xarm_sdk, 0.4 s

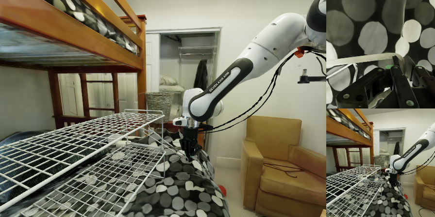R 511 107 149, -5 5 -100, -100 -8 5, 15. Camera 71 528 514, 84 -51 -18, -51 -86 1
arm.set_servo_cartesian([511.2, 107.2, 149.4, 177.3, 2.9, -85.8])
arm.set_gripper_position(145)

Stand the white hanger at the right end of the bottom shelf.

arm.set_servo_cartesian([539.3, 97.2, 129.4, 178.1, 3.1, -77.9])
arm.set_gripper_position(0)
